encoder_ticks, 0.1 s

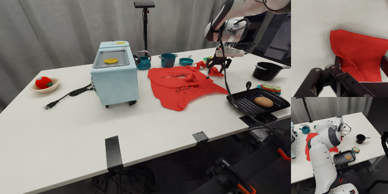R joints -5 59 -31 -77 34 128 -10, 644 -345 11, 0 0 -100, 56 83 0, 71. Camera 159 382 404, 72 -30 -62, -41 -91 -3
1988,2718,1693,1169,2440,3499,1930,71

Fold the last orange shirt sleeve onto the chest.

2009,2670,1678,1146,2423,3474,1944,51
